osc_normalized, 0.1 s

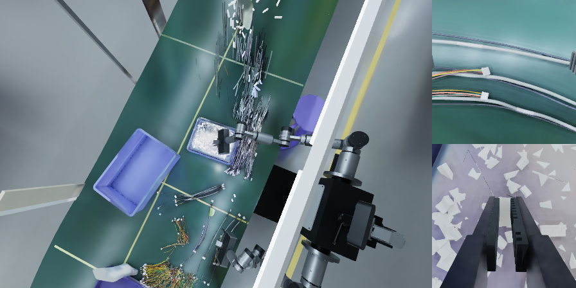R 660 -142 76, 42 18 -89, 40 -92 0, 8. L 392 401 124, 28 2 -96, 2 -100 -1, 92. Camera 573 20 1331, 6 -13 -99, -92 -39 0

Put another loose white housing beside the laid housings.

[0.008, 0.002, 0.013, -0.002, -0.003, 0.008, 1.00, 0.000, 0.000, 0.000, 0.000, 0.000, 0.000, -1.00]
